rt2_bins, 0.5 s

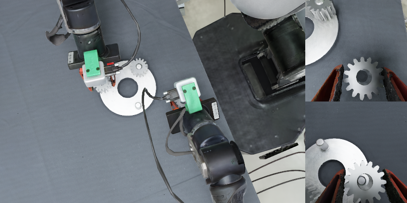R 334 -52 71, 13 63 -77, 98 -19 0, 42. L 178 56 49, -3 -63 -77, -100 7 -2, 42. Camera 294 153 823, -6 -16 -99, -93 38 0

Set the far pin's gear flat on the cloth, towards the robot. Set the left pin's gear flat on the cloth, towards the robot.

0 128 128 128 128 128 128 179 114 132 126 126 129 117 179
